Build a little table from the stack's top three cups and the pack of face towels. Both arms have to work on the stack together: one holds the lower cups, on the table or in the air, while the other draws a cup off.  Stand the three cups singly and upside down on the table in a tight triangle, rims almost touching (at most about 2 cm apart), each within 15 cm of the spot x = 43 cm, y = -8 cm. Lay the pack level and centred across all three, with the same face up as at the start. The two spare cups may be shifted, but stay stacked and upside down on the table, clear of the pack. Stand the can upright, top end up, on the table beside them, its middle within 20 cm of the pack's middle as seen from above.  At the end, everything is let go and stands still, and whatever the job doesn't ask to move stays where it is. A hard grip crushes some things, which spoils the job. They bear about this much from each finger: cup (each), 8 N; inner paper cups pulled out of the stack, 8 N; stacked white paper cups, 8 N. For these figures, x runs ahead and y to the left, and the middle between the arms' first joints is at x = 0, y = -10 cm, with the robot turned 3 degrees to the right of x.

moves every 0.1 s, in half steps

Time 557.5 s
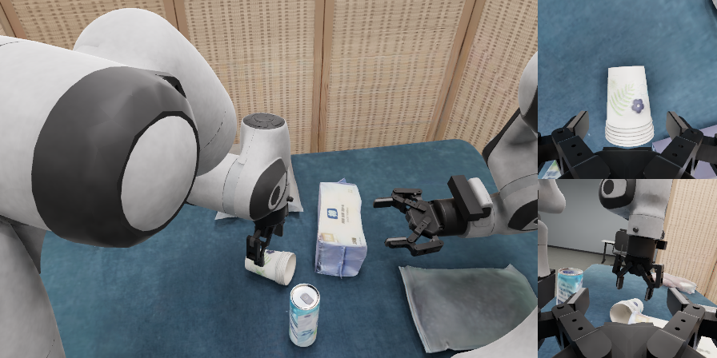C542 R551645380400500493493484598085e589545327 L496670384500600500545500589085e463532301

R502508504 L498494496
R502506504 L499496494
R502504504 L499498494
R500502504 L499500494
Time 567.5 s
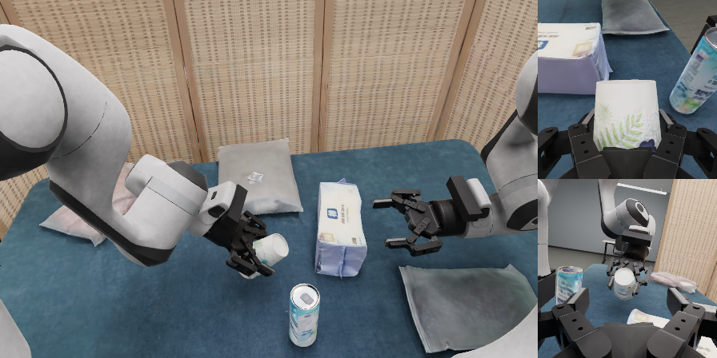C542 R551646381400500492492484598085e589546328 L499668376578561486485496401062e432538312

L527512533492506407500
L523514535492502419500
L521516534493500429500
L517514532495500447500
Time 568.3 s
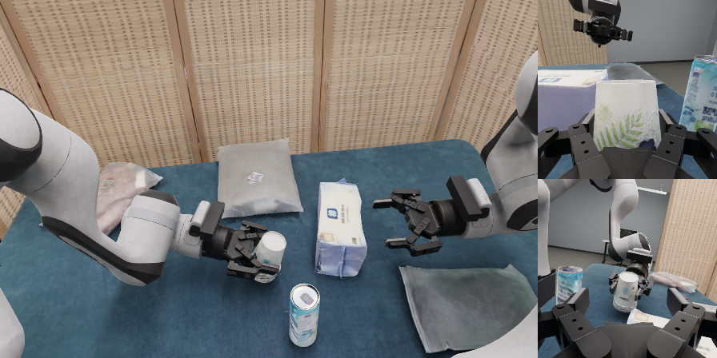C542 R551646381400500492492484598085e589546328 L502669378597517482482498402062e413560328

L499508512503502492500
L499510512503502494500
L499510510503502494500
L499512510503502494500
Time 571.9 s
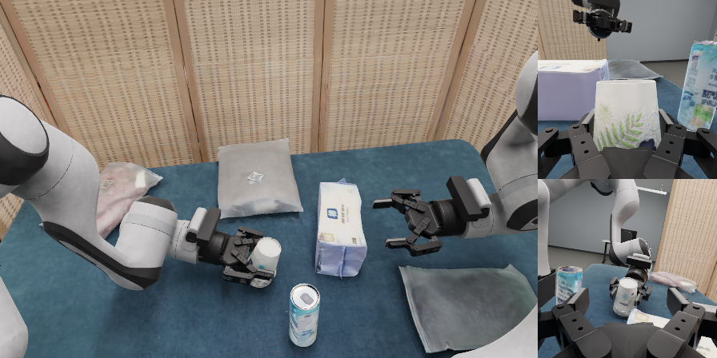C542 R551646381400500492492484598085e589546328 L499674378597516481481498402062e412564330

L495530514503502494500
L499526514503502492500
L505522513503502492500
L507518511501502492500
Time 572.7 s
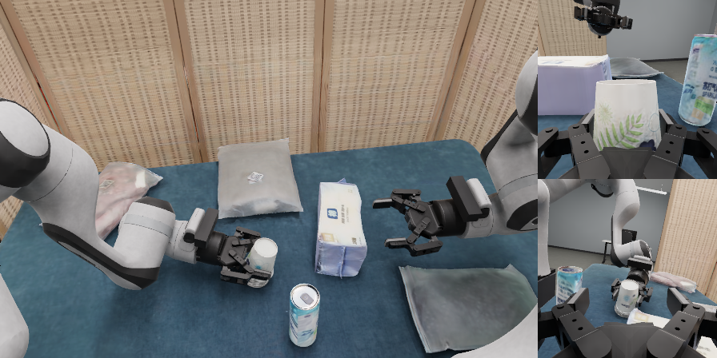C542 R551646381400500492492484598085e589546328 L498676380597517481481499402062e411565331

L508514505501500494500
L506512501
L506510499
L502506496
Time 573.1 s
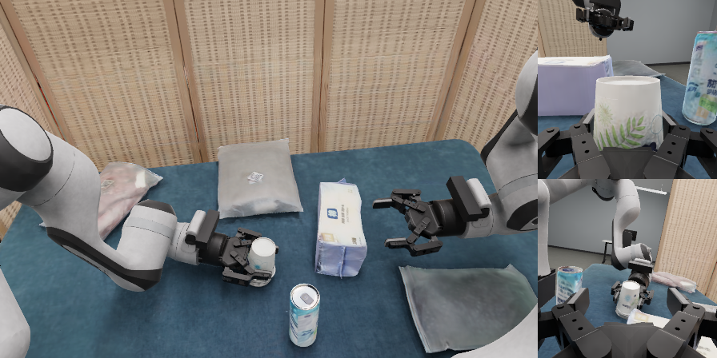C542 R551646381400500492492484598085e589546328 L499677381597513481480500402062e410569332

L502502496
L500502496
L500502496
L500502496
L500502496
L500502496
L500502496
L500502496
L500500496
L500500496
L503500494500500500521
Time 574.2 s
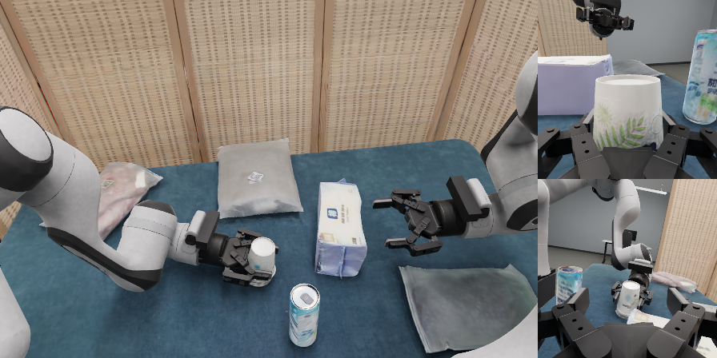C542 R551646381400500492492484598085e589546328 L499678381597514481481500402062e410569332

L503500494500500500521
L502500496500500500520
L500492498500500498507
L498488504
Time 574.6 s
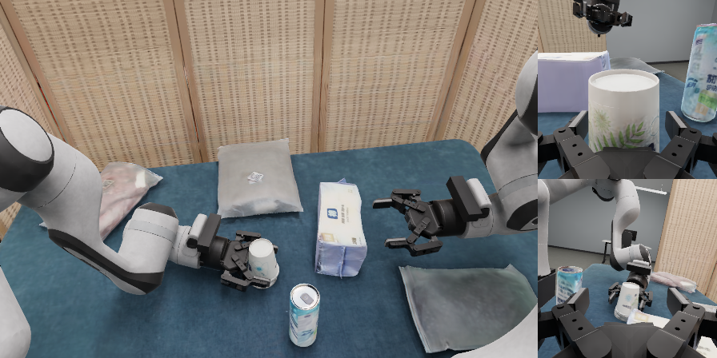C542 R551646381400500492492484598085e589546328 L499679380597514481481500402083e410570332

L497488506
L497488506
L495488506
L495490506
L493490505
L494490503
L488492503
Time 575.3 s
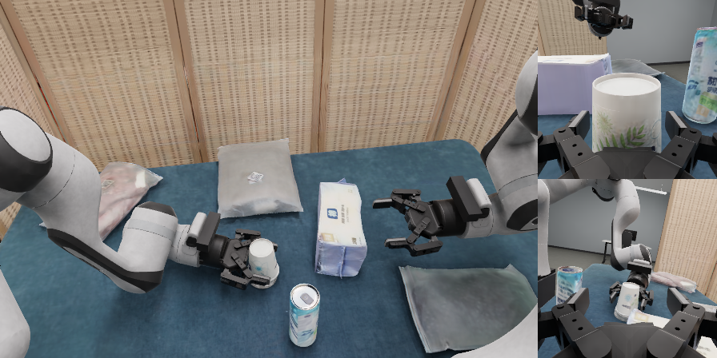C542 R551646381400500492492484598085e589546328 L499678380597513481481500402083e409570332

L481494504
L476494503
L470494503
L470494501499500510500
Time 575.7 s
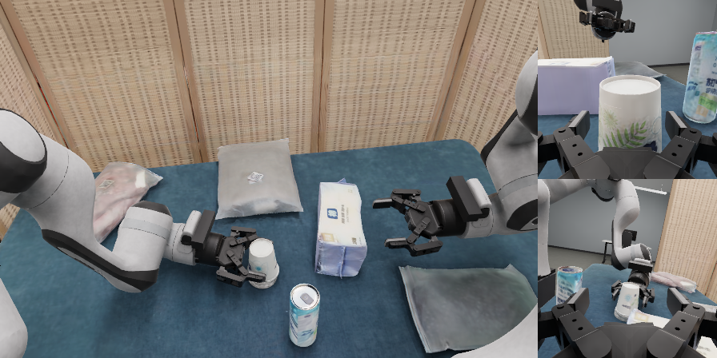C542 R551646381400500492492484598085e589546328 L497677382598512482482501402083e408570332

L472494501499500514500
L478492498500498522500
L485490492499498528500
L491492489499496532500
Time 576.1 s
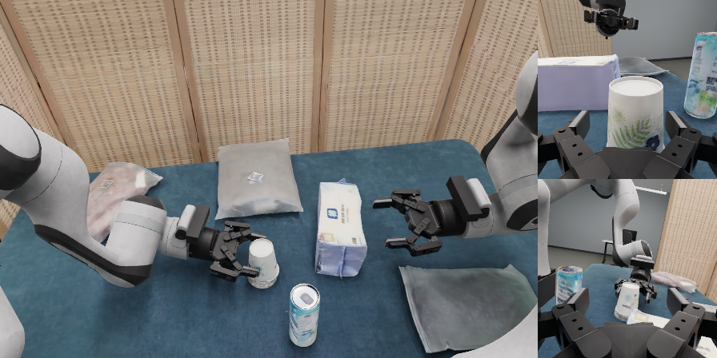C542 R551646381400500492492484598085e589546328 L493675384597518484483502401083e409565329

L497490486498494534500
L501488488498492534500
L503486490498490534500
L503486492498490534500
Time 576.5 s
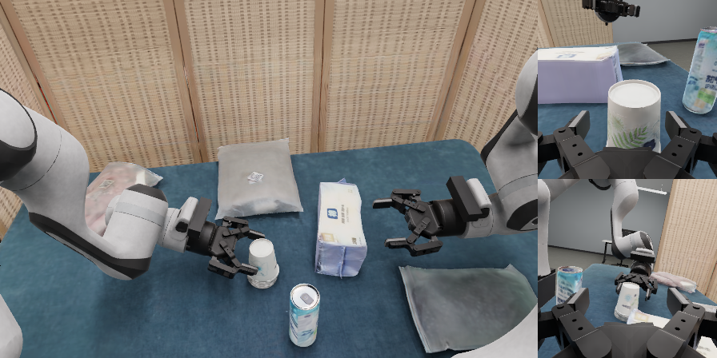C542 R551646381400500492492484598085e589546328 L492674384594531486485501401083e413557325

L503488492498488534500
L503488492499488532500
L503488492501488532500
L503486492501488532500
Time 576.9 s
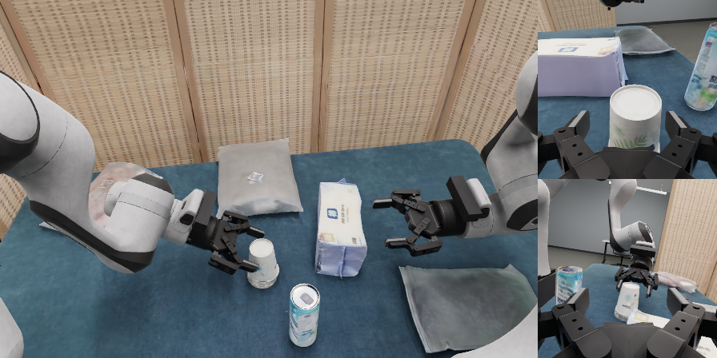C542 R551646381400500492492484598085e589546328 L492672384589543489488501401083e419549321

L501486494501486532500
L507488493499486528500
L513490489499488524500
L520496486498490518500
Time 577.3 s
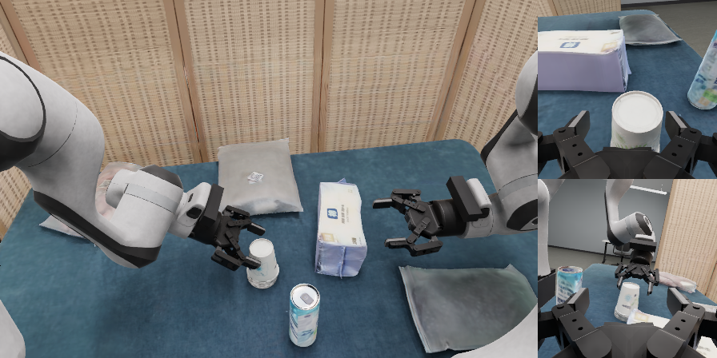C542 R551646381400500492492484598085e589546328 L493670384584553493491502400083e424543317

L526502487497492514500
L526504487497492510500
L525506489497492508500
L519506492497492506500
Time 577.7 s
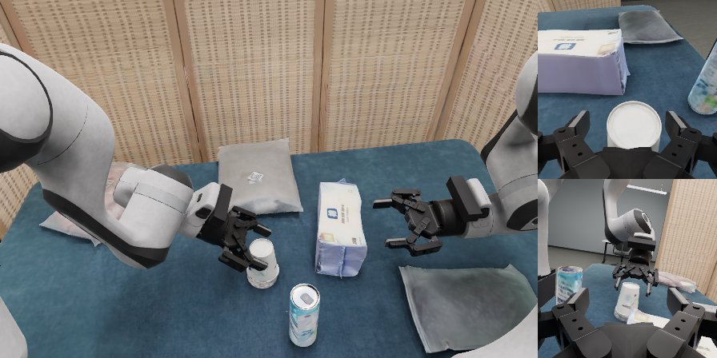C542 R551646381400500492492484598085e589546328 L497670383583555493491501400083e427542316

L511504493497492506500
L507504495497492506500
L502502496497492506500
L502502496497492506500
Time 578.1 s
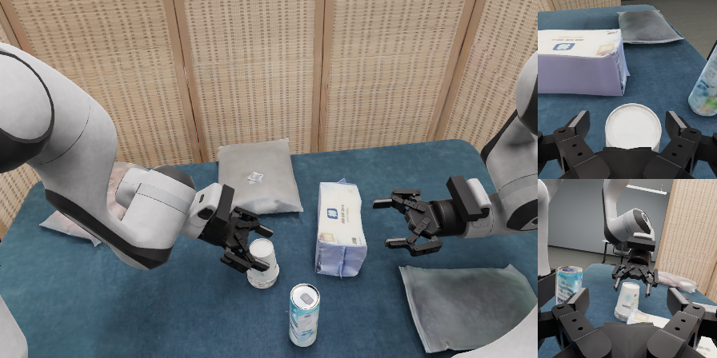C542 R551646381400500492492484598085e589546328 L497670383583556494492501400083e427542316

L504502496497492506500
L503502494498494504500
L503500494
L498498496
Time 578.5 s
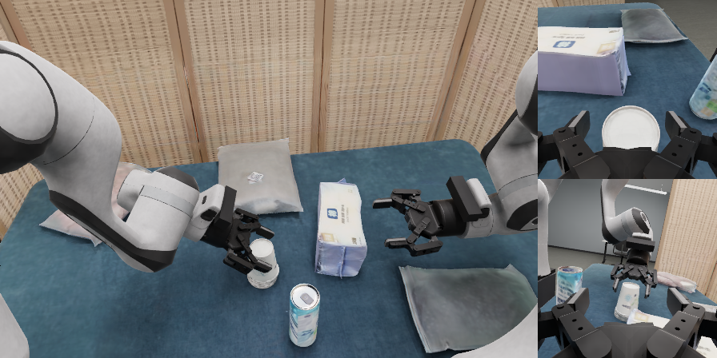C542 R551646381400500492492484598085e589546328 L498670382582557495494500400083e428541316

hold
L496500502
hold
hold
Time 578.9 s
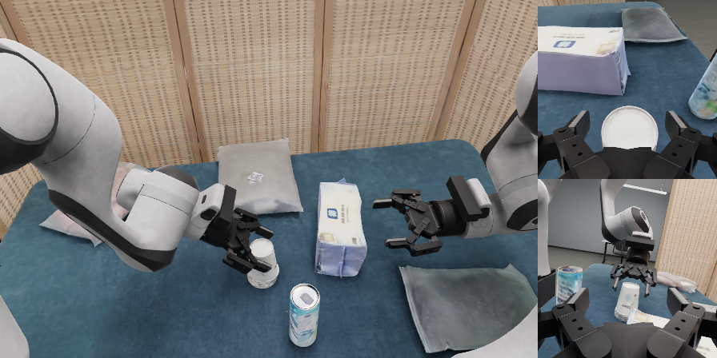C542 R551646381400500492492484598085e589546328 L498670382582557496495500400083e429540315

hold
hold
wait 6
L508500499
L514500497
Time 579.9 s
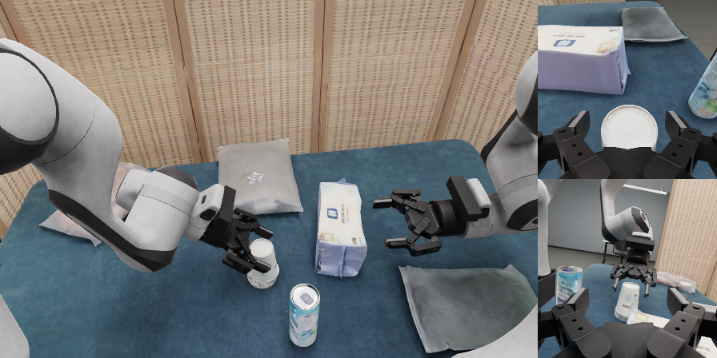C542 R551646381400500492492484598085e589546328 L498670382582558496495500400083e429540315

L521500496
L523502496
L519502496
L510502499
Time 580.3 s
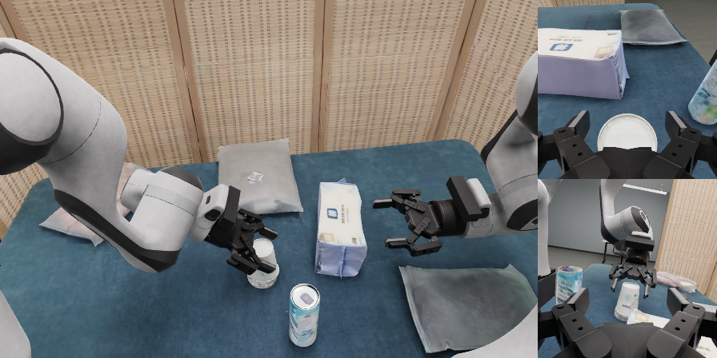C542 R551646381400500492492484598085e589546328 L500670381582557495495499400083e430540316

L506502501
L502504500
L502504500
L502504500
L502504500
hold
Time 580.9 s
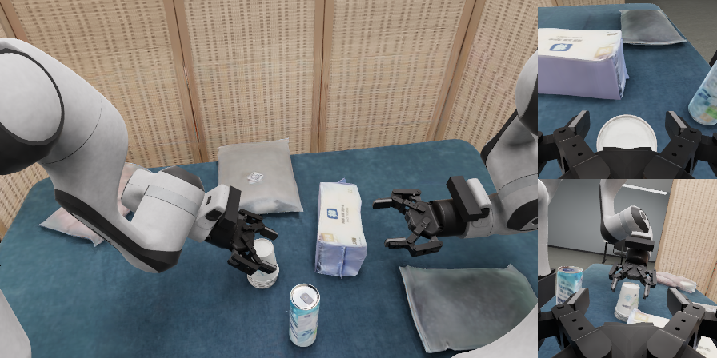C542 R551646381400500492492484598085e589546328 L500670381582557495495499400083e430540316

hold
hold
hold
hold
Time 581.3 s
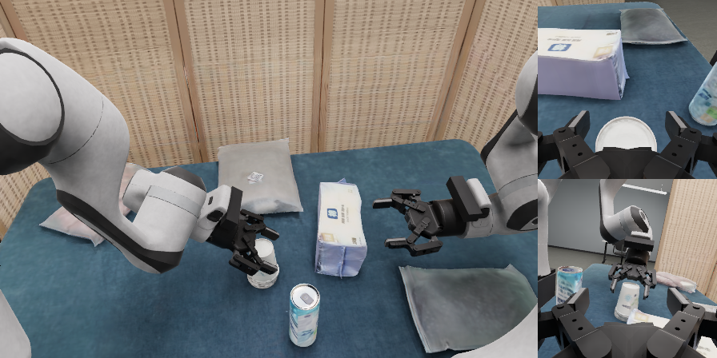C542 R551646381400500492492484598085e589546328 L501670381582557495495500400083e430541316

hold
hold
hold
hold
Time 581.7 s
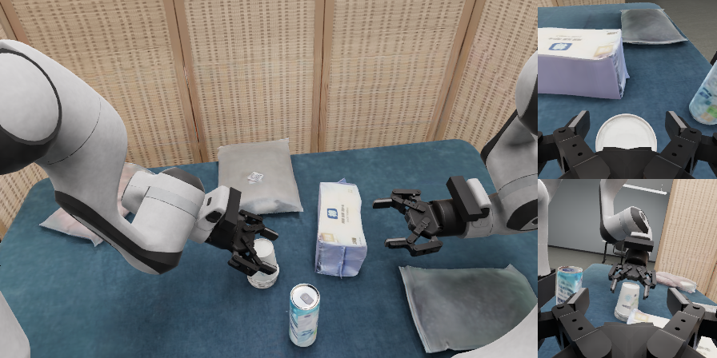C542 R551646381400500492492484598085e589546328 L501670381582557496495500400083e430541316

hold
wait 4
L500498502500500502468
L500498502500500502468
L500498502500500502469
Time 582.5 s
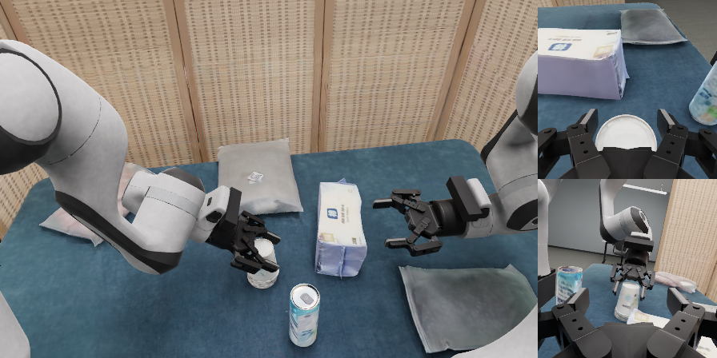C542 R551646381400500492492484598085e589546328 L501670381582557496495500400065e430541316

L500498502500500502485
hold
hold
hold
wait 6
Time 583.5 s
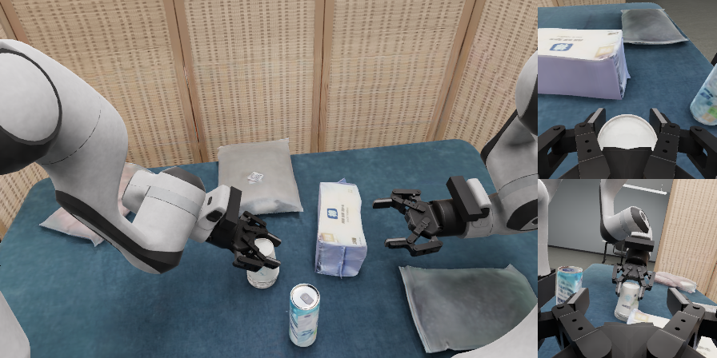C542 R551646381400500492492484598085e589546328 L501670381582557496495500400050e430541316

hold
hold
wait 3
R486500499 L498484498
R470500497 L498470498
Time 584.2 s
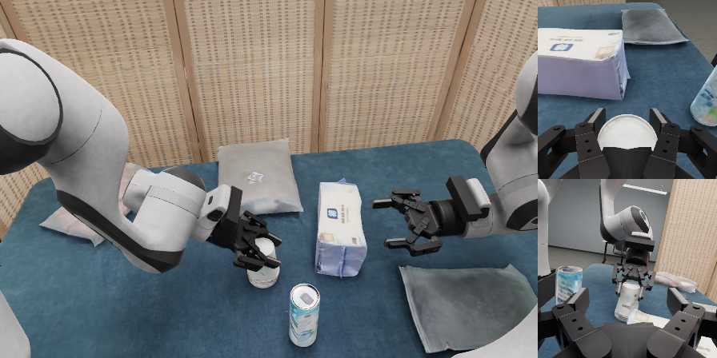C542 R551646381400500492492484598085e589546328 L501670382582557496495500400050e430541316

R442502496 L512440497501500494500
R418504493 L525414493501500488500
R420502494 L554388488500494478500
R428498494 L574374484501490468500
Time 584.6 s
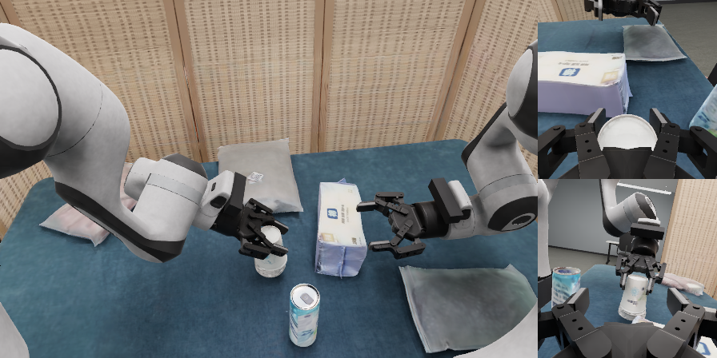C542 R542648380401500489489485598085e587546329 L507659383585552496496500400050e434536310

R456494497500506498500 L585370477500486462500
R478490500502508498500 L587372473500486460500
R492486503502508498500 L583376475502486460500
R496486504502510500500 L579380478504486460500
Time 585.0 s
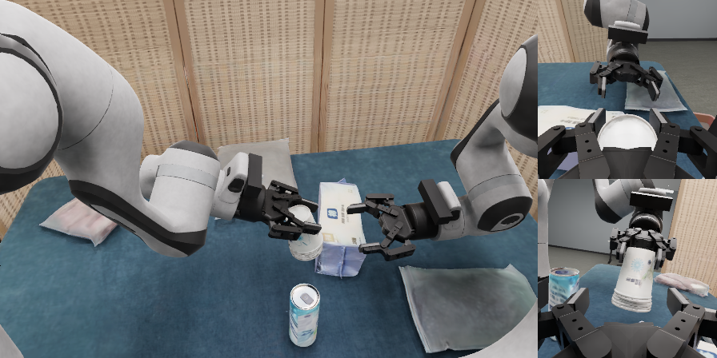C542 R538648379401500488488485598085e585545329 L522639380594534501502498400050e439531302

R496488504502510500500 L564396483506488466500
R494490501502510500500 L554410488507488471500
R496490500502508500500 L533434491506490479500
R496492498 L519452496506490483500
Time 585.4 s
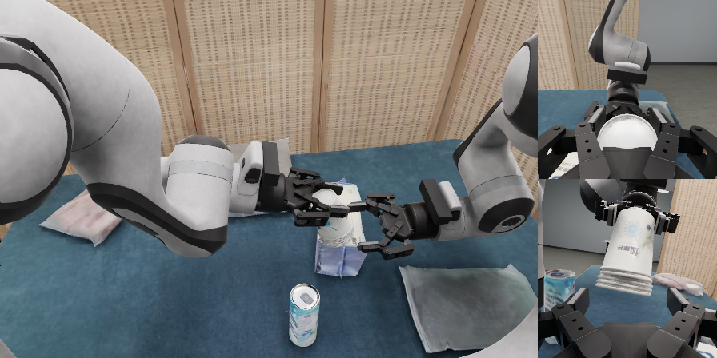C542 R538647380400500491492485598085e585544328 L533626378597522504505498400050e444528296

R498496500 L502472498505492488500
L494484501505494490500
R498504502 L490490501505494492500
R498504502 L490492503505494492500
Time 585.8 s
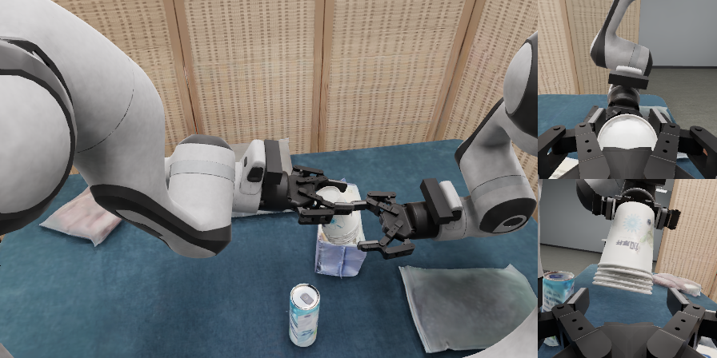C542 R538646380400500492493484598085e584543327 L534625378598520505506498400050e446528295

R498504502 L490492503505494492500
L490492503507494493500
R502504502 L492494501505496494500
R502504502 L494496499
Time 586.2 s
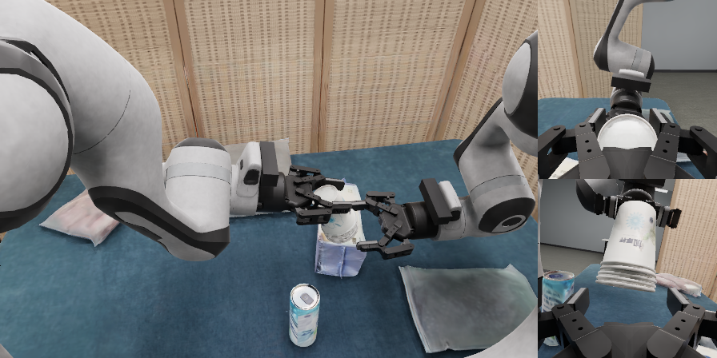C542 R537646379400501492492484598085e584543327 L533624378598517508508499400050e445528295

R502504502
hold
hold
hold
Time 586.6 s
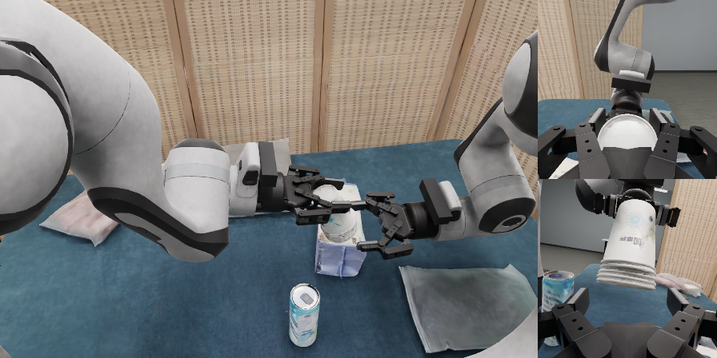C542 R537646379400501492492484598085e584543327 L532624378598517508508500400050e445528294

hold
hold
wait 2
R496500500
R488498497
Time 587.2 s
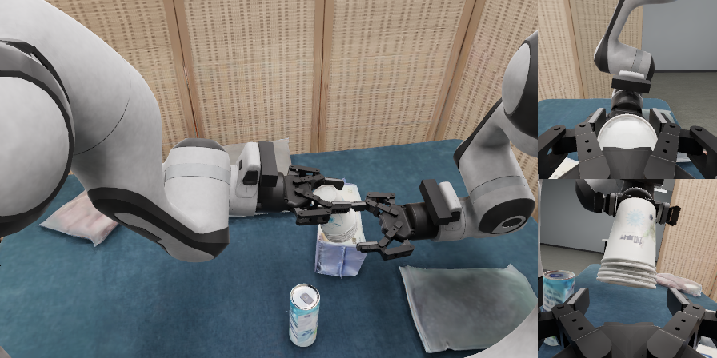C542 R537647379400500492492484598085e584543327 L532624378598517508508500400050e446528294

R485494494498500502500
R479492492
R481492492
R483492490
R489494493
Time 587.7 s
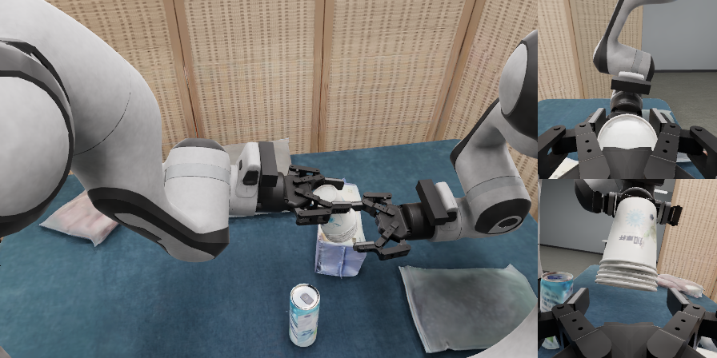C542 R536647379400500492492484598085e583543327 L532624378598517508508500400050e446528294

R491494493
R493494493
R493494493
R493494493
R494494495
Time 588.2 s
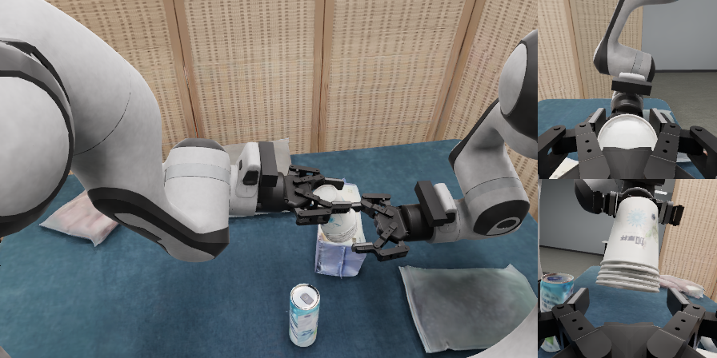C542 R535647379400499492492485599085e583543327 L532624378598517508508500400050e446528294

R498492498
R500492500
R502492500
R502494500
R502494498
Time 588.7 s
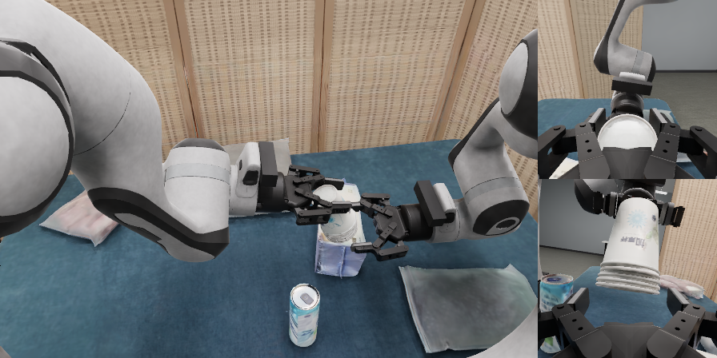C542 R534646379400499492492484598085e583543327 L532624378598517508508500400050e446528294

R502496498
hold
hold
hold
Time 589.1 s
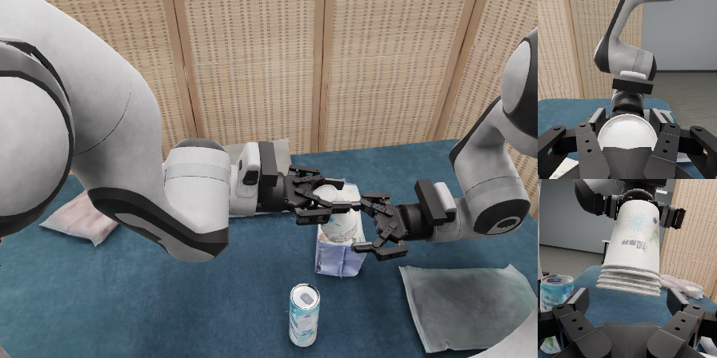C542 R534646378400500492492484598085e583542326 L532624378598517508508500400050e446528294

hold
hold
R494500501
R486500501
R478500500
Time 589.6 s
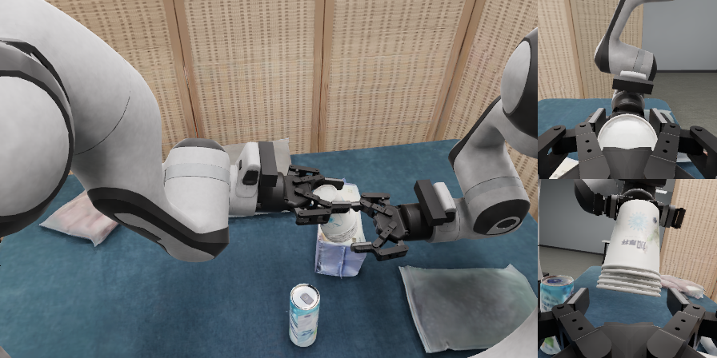C542 R534646378400500492493485599085e583542326 L532624378598517508508500400050e446528294

R472500499
R468500499
R466498498
R466498498
